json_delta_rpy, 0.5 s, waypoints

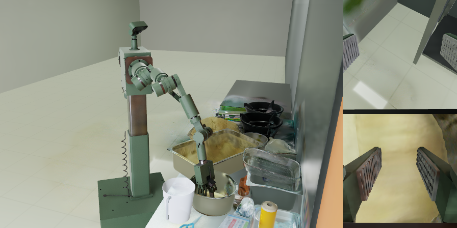R 252 -968 24, 10 -25 -96, -88 -47 3, 41. L 604 415 34, 73 -1 -68, 0 -100 2, 85. Base. Head -47 45. Camera -246 -2111 948, 24 91 -34, 97 -26 0

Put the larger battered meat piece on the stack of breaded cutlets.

{"right": {"position": {"x": 0.5, "y": 1.9, "z": 10.0}, "rotation": {"roll": -0.2, "pitch": -0.3, "yaw": -0.1}, "grip": 0.38}, "base": {"forward": 0.0, "left": -0.1, "turn_left": 0.0}, "head": {"pan": 0.1, "tilt": -0.1}}
